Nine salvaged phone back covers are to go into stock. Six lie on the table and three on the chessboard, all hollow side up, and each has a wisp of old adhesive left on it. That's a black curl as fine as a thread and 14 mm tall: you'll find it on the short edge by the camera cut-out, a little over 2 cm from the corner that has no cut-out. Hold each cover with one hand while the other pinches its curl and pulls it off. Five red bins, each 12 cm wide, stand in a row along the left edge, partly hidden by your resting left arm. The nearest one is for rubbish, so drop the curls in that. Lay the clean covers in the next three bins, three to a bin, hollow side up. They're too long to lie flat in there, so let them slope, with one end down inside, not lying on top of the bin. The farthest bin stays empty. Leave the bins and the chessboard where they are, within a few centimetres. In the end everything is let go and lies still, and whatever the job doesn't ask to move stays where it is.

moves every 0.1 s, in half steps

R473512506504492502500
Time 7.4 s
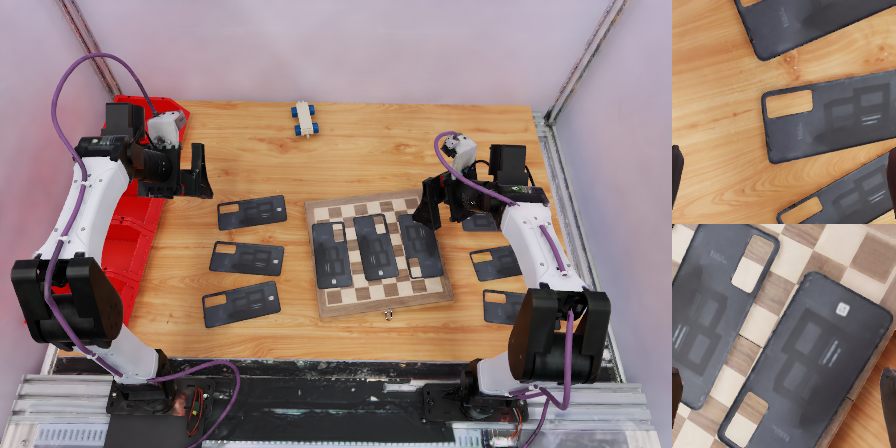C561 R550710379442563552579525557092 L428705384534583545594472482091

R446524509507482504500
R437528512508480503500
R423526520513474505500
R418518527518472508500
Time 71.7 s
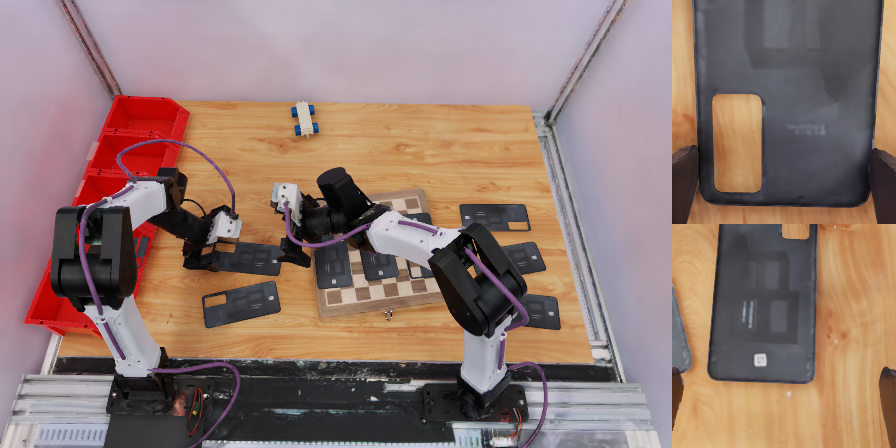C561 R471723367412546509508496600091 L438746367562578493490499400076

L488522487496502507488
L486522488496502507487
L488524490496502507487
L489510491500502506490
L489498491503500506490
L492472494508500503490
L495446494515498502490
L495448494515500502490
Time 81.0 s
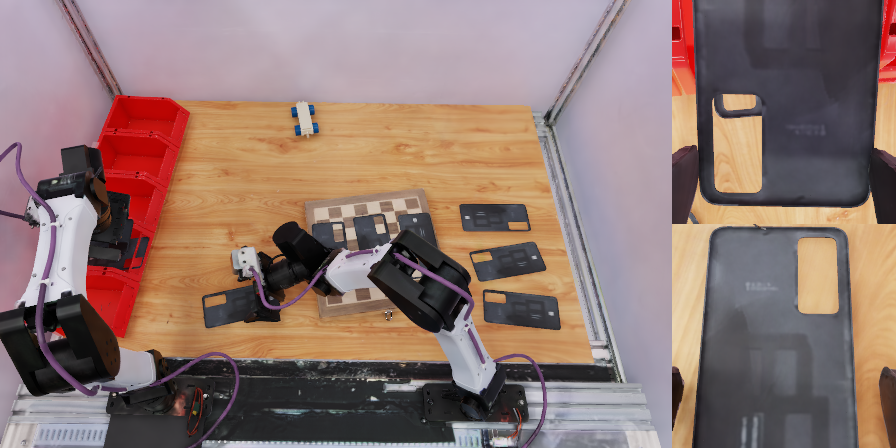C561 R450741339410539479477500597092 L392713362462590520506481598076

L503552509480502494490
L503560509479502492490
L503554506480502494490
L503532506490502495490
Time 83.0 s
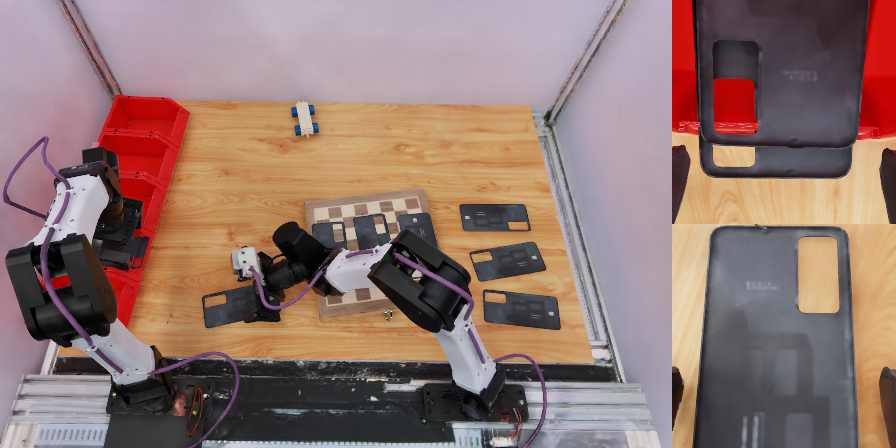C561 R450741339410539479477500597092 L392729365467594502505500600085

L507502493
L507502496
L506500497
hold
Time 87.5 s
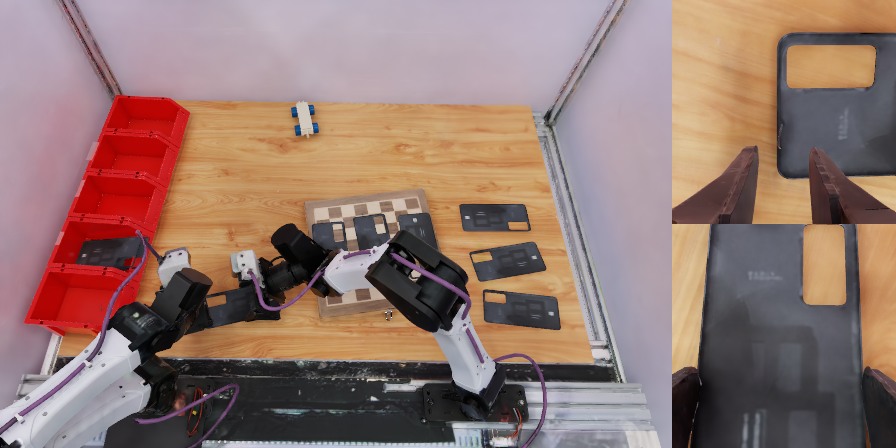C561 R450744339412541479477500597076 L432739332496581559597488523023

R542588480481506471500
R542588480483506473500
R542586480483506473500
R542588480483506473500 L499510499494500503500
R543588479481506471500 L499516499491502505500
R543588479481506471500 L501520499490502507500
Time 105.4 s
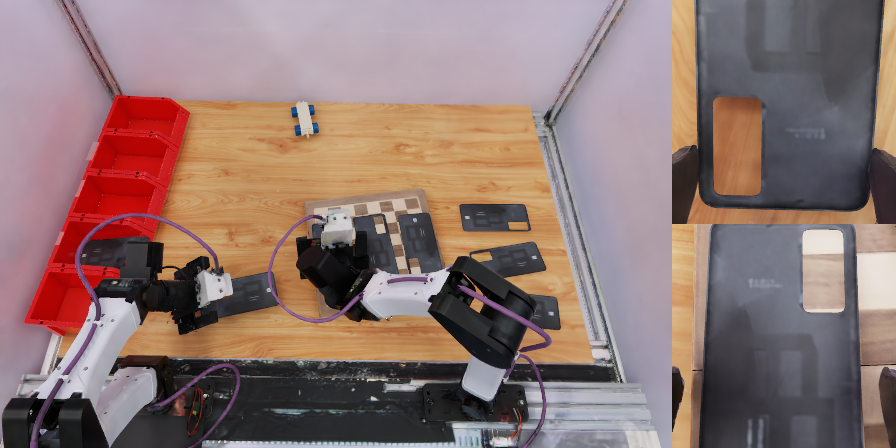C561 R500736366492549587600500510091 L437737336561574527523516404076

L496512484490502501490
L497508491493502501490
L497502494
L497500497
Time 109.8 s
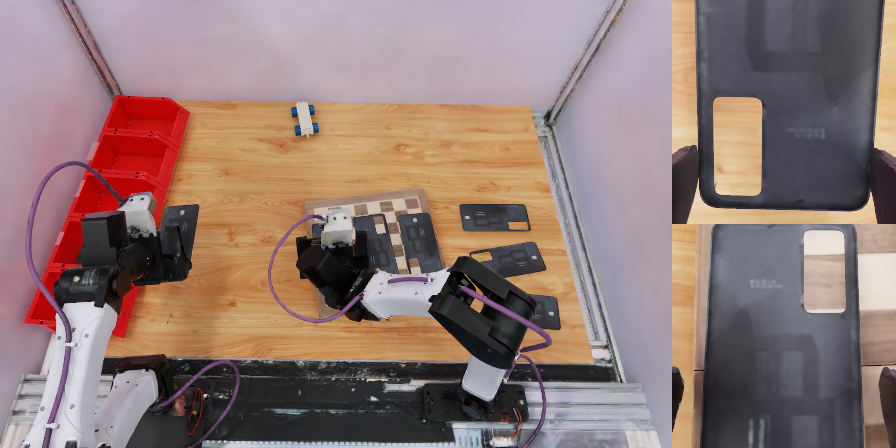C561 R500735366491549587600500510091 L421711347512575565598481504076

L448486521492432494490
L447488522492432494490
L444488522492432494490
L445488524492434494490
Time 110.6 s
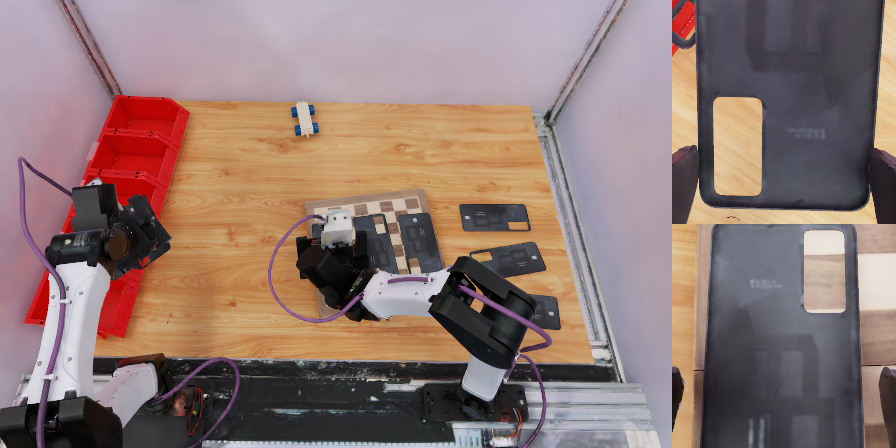C561 R500735366491549587600500510091 L410709354486582555577474558076

L443498518492432497490
L444500517492434497490
L446502515492434497490
L444506514492434497490
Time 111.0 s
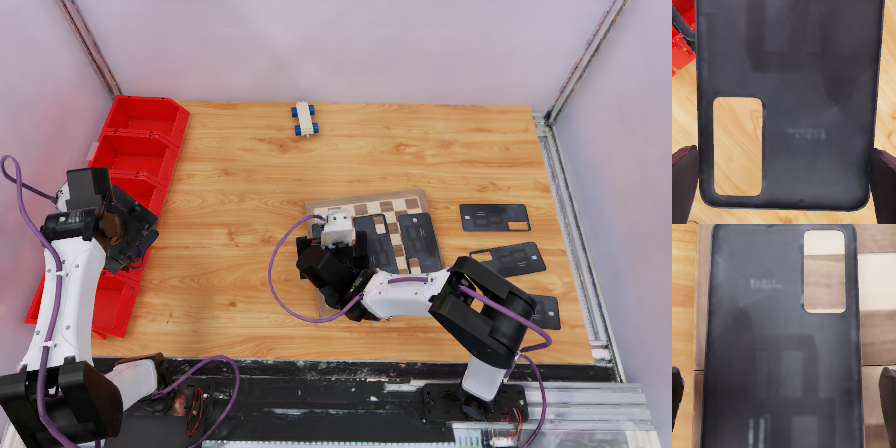C561 R500735366491549587600500510091 L404708358476586546556474578076

L446508512490434498490
L449512510490436498490
L454512507492442500490
L459512503493448501490
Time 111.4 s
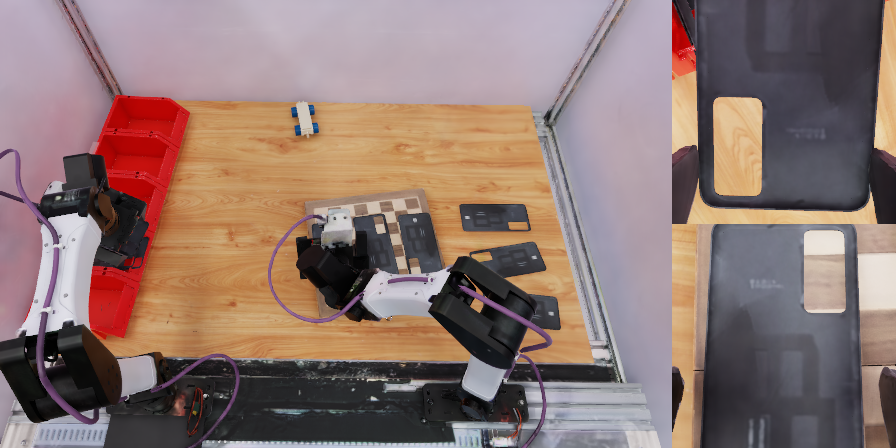C561 R500735366491549587600500510091 L399710361470589535533475591076

L463510499493456504490
L463508499493460504490
L465510497491464505490
L469508496493472507490
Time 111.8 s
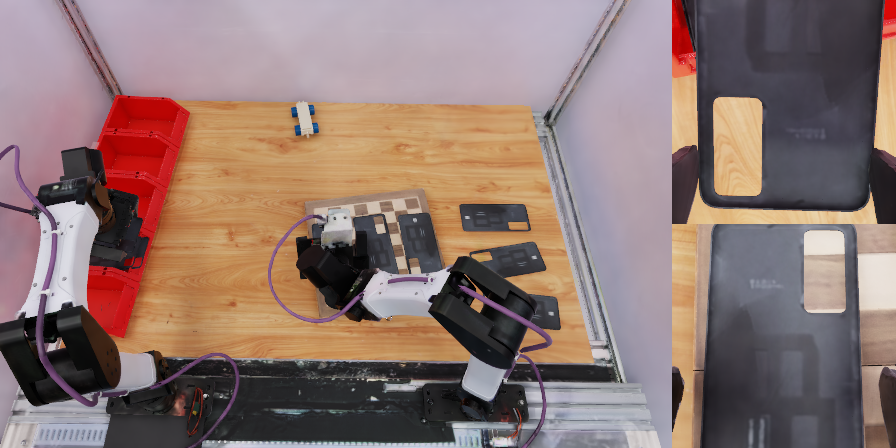C561 R500735366491549587600500510091 L396711363468591528517476596076

L472508493493474507490
L472508493493476507490
L475504493494480508490
L476504492494486508490
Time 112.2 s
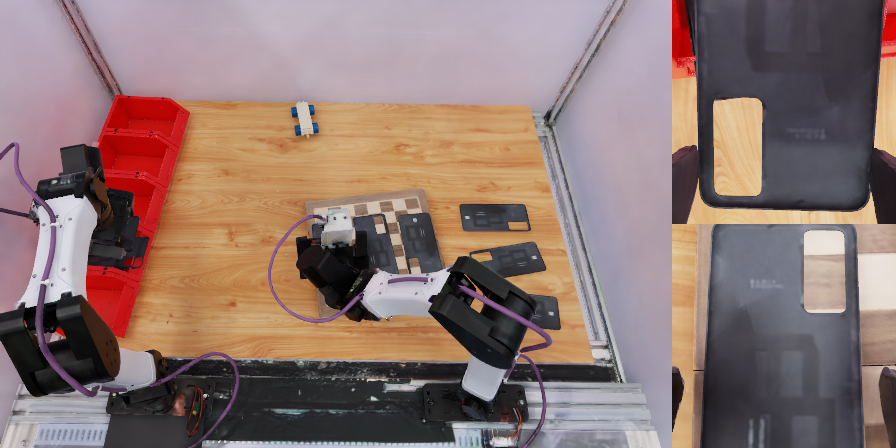C561 R500735366491549587600500510091 L395712364467591524508477597076

L482504489494490511490
L482502489494492511490
L482502489494492511490
L482502489494494511490
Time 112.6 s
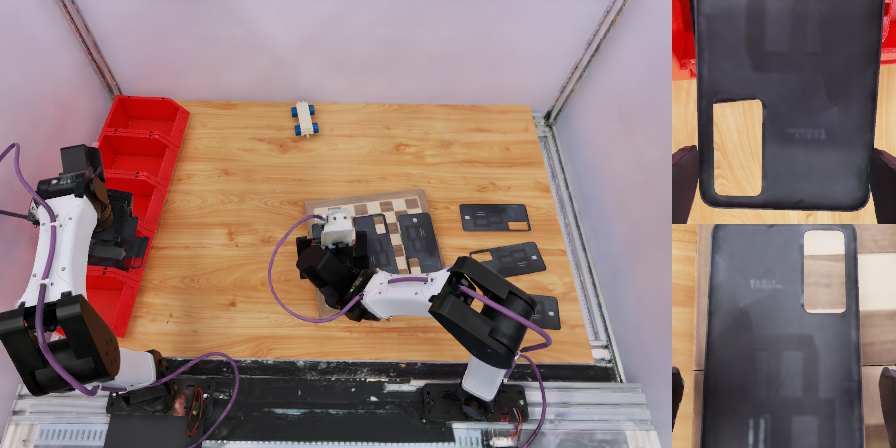C561 R500735366491549587600500510091 L394712363466591523506478597076

L486502491495496510490
L489502494496498507490
L494502497
L497502497
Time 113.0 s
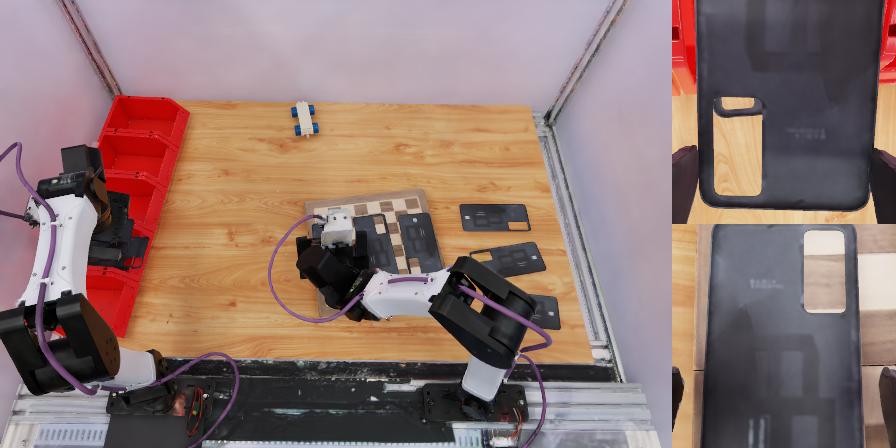C561 R500735366491549587600500510091 L392712362462590520505480598076

hold
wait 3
L501514504496500498490
L503528506490500495490
L503548509483502494490
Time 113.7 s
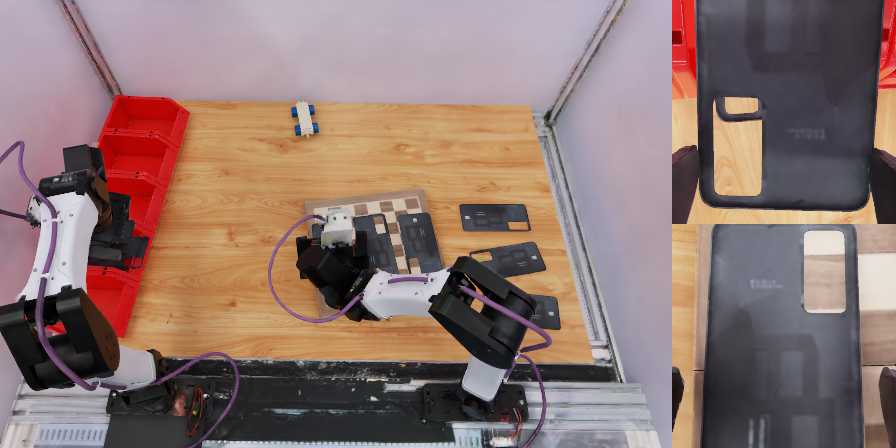C561 R500735366491549587600500510091 L392715363462591517505483598076

L503556509479502492490
L503552509482502492490
L503532509490502495490
L504524507493502496490
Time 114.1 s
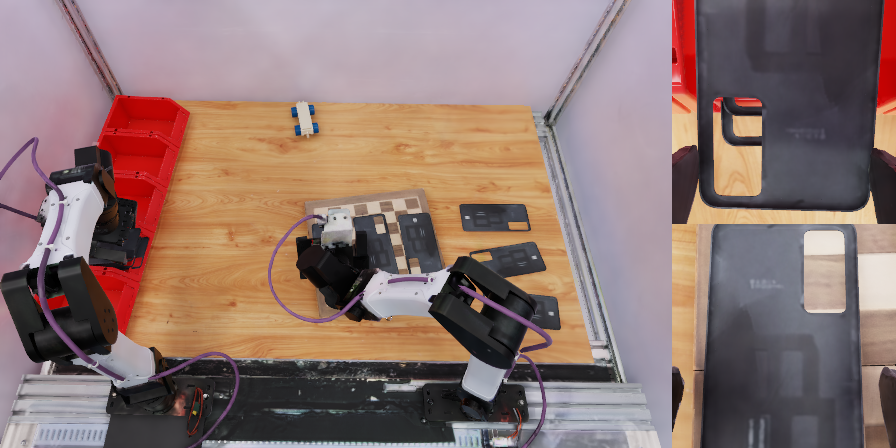C561 R500735366491549587600500510091 L392722363465593507505494600076

L505520509494502497490
L504522510493502496490
L504526507493502496490
L505520506494502497490
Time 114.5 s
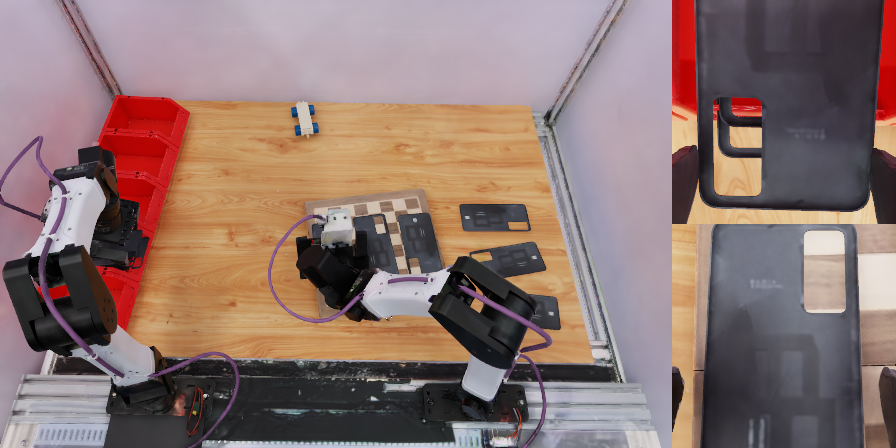C561 R500735366491549587600500510091 L392725363466594503505498600076

L505518506494502497490
L505520509494502497490
L507518507496502496490
L507514504497502497514
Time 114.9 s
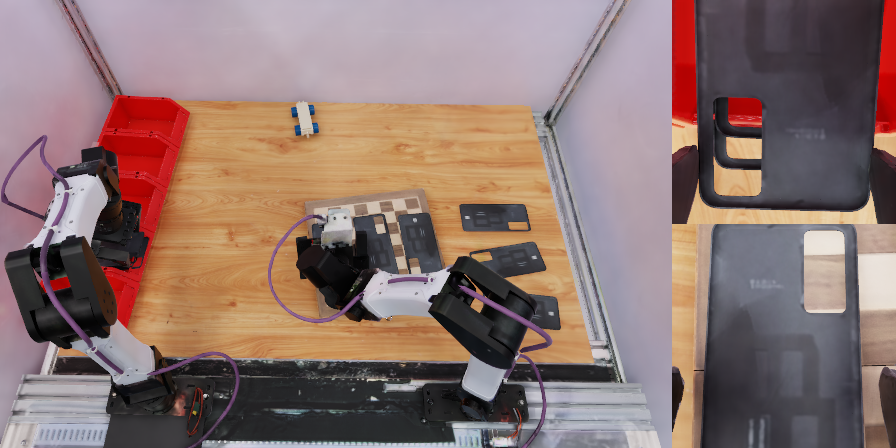C561 R500735366491549587600500510091 L392728364467594500505501600076

L507506504500502497510
L507504504500502497508
L507504504
L507504504
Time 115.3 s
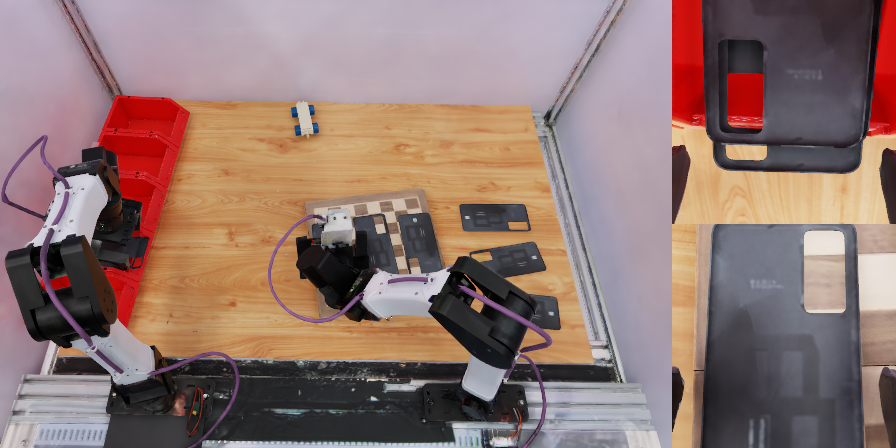C561 R500735366491549587600500510091 L392728364467594500505502600085

L507504504
L506504503
L506502503
L506500503
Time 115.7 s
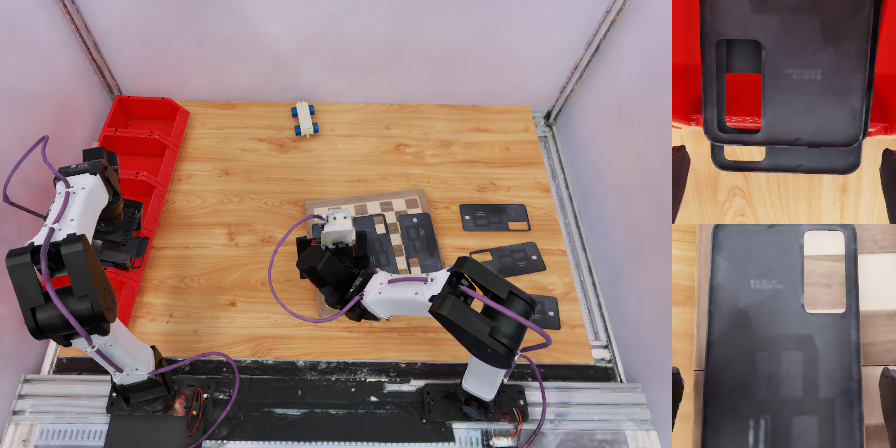C561 R500735366491549587600500510091 L392729364467595500505502600085

L504500502
hold
hold
hold
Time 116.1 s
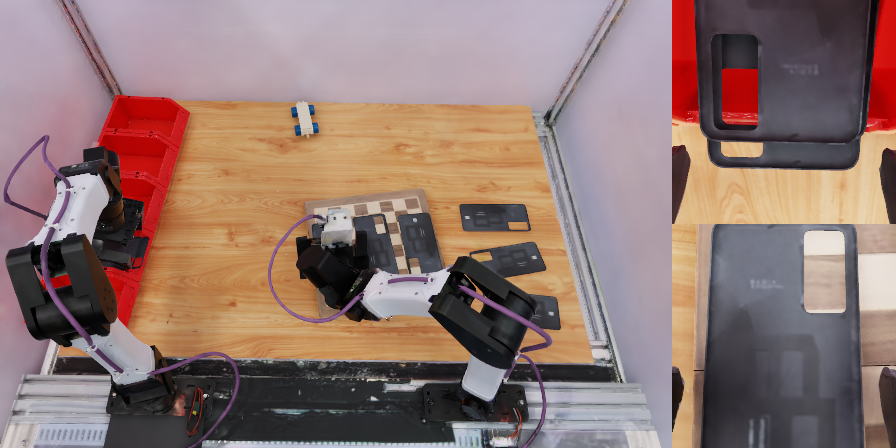C561 R500735366491549587600500510091 L393729364468595500505501600085

hold
L517486495
L536470491
L555470471503508494500
L564474448506510492500
L566480424507512488500
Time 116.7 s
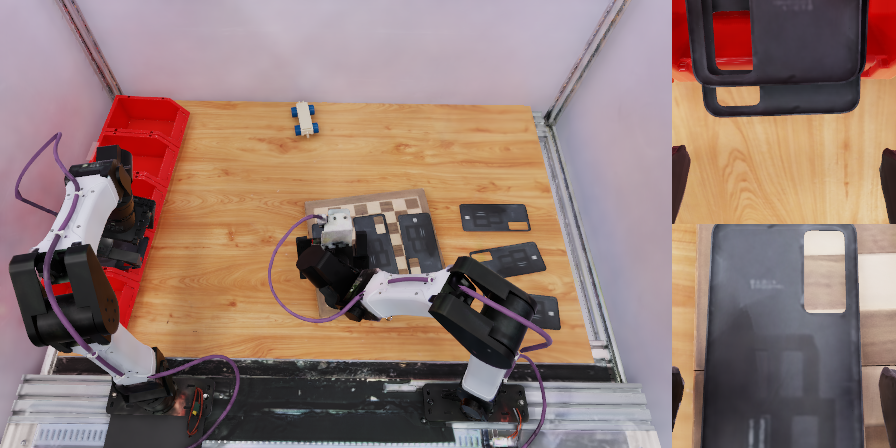C561 R500735366491549587600500510091 L400726363470595505511498599085

L550490431503508489500
L548508431502512487460
L545524428500514486460
L554538411501520483460
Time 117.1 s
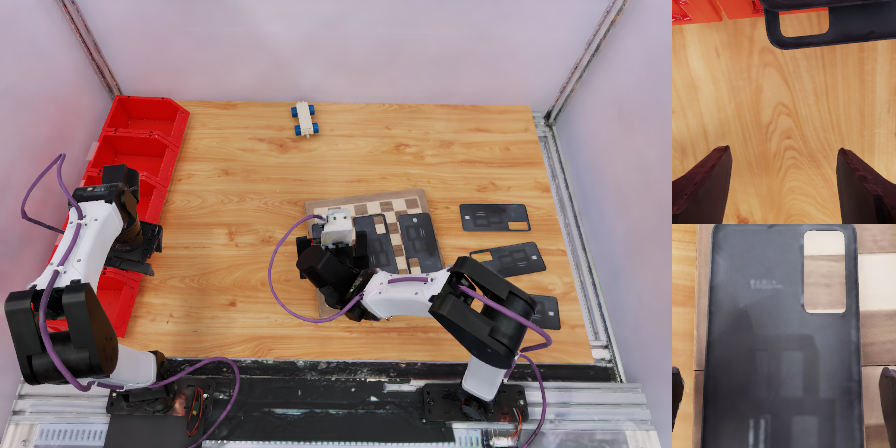C561 R500735366491549587600500510091 L408726352476597508516496599045

L543524435505518487475
L542522442509520486480
L543526441509520486491
L551538425506524483500
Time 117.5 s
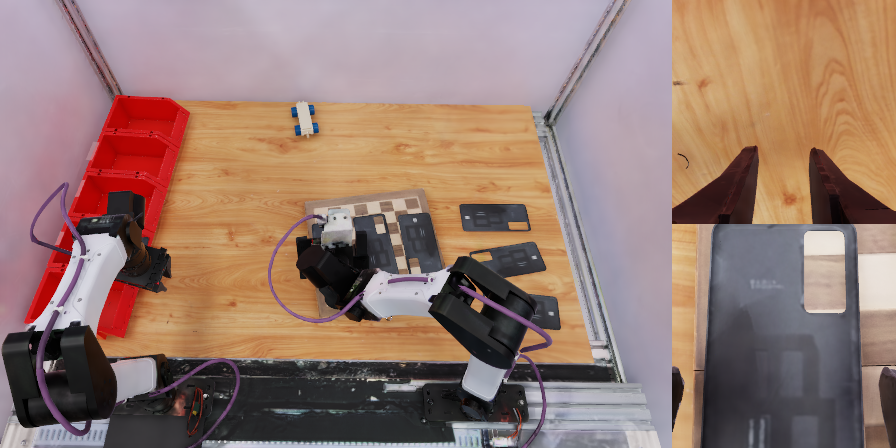C561 R500735367491549587600500510091 L414729343484598514524491597023

L542528439506520486500
L542530442506520486500
L542534442503520486500
L546542435500522486500
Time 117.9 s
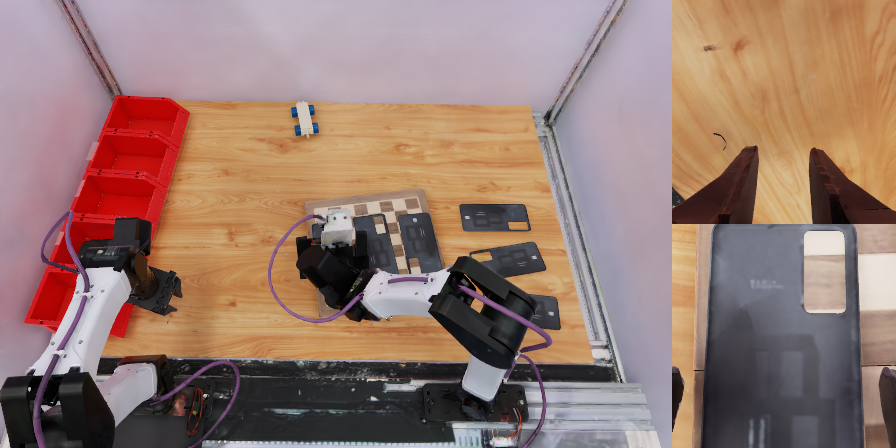C561 R500735367491549587600500510091 L420733334491598518532485594023

L542536439500520486500
L528526460499514490500
L519530468495510491500
L515534472492508494500
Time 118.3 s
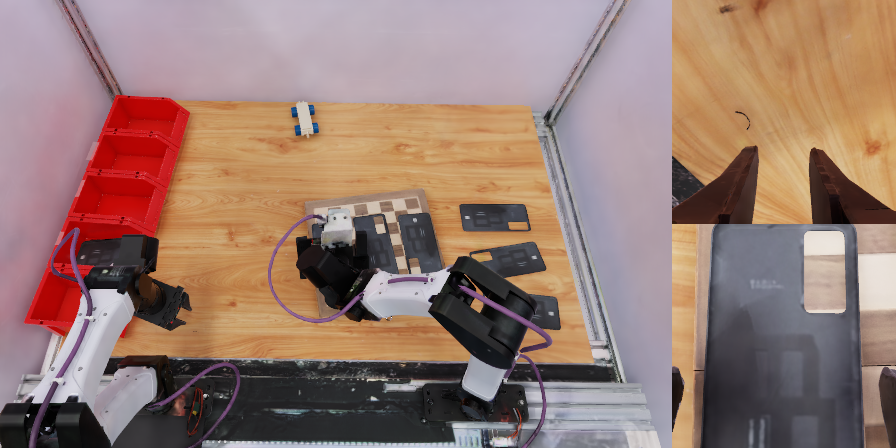C561 R500735367491549587600500510091 L424736329497598520537483591023

L515538469489508494500
L514536471487506495500
L512532478490506495500
L511530479492504497500
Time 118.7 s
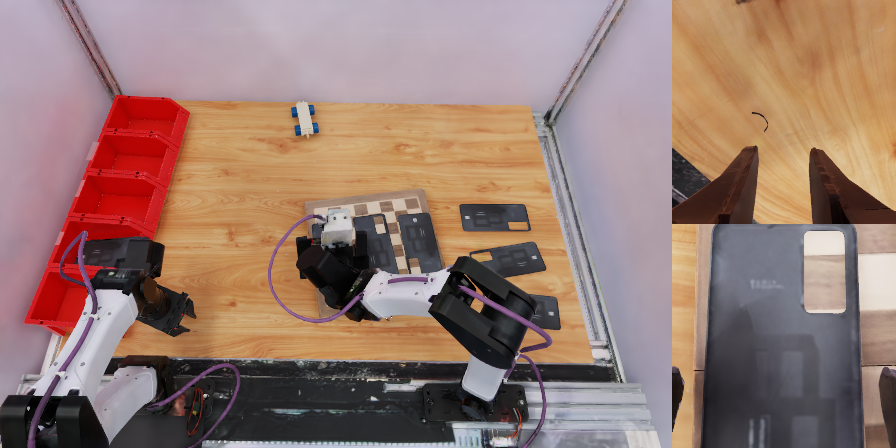C561 R500735367491549587600500510091 L426739326499599516539486591023

L509526481494502497500
L506526483492502497500
L503528486490500498500
L502528487487498498500
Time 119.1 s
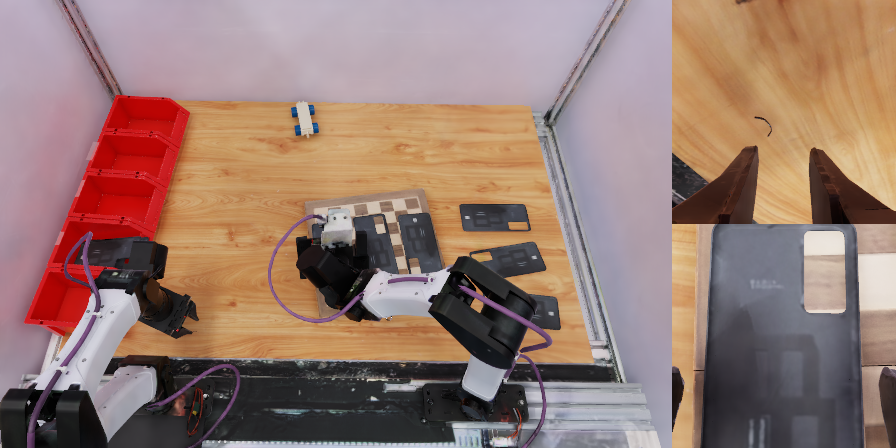C561 R500735367491549587600500510091 L427741326499599514541487591023

L502524487490498498500
L500518486493498498500
L502512487
L500512486
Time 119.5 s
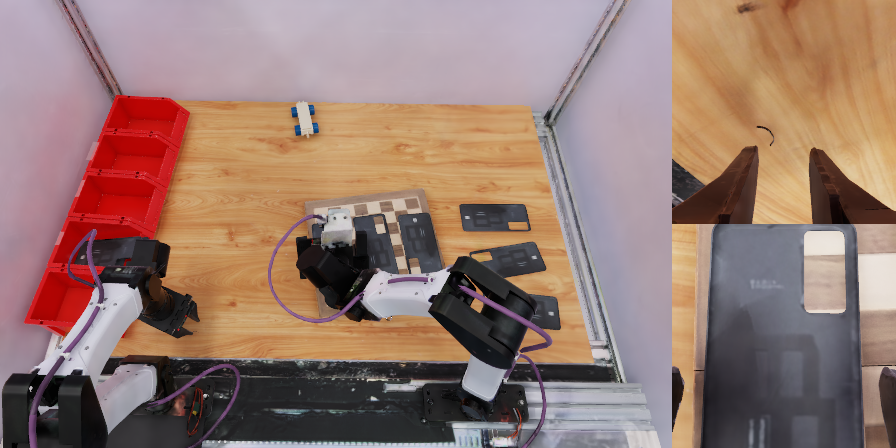C561 R500735367491549587600500510091 L427743326499599511541490591023

L502512485
L502510487
L502504493
hold
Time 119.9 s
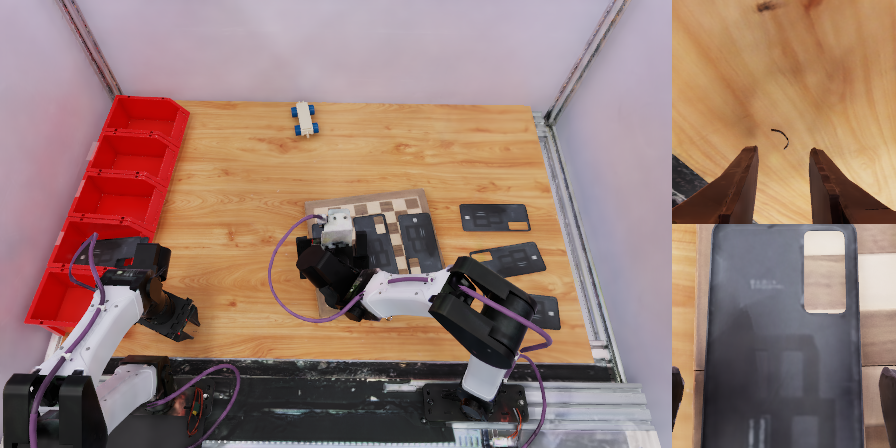C561 R500735367491549587600500510091 L427744324500600510540491591023

hold
hold
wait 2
L500508497493500501500
L500516497487502501500
